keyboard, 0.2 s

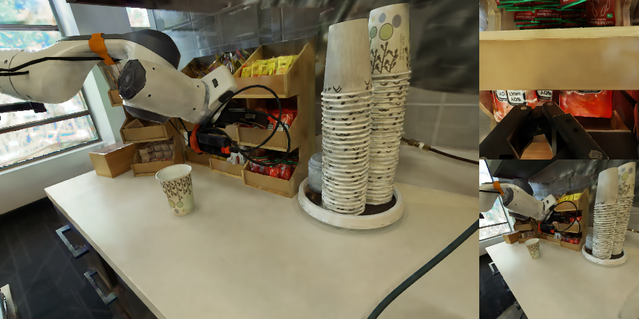R 33 157 626, 63 44 63, -70 0 71, 58. Camera 338, -5 38 92, 99 12 0

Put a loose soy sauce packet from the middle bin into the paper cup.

> d1 x40
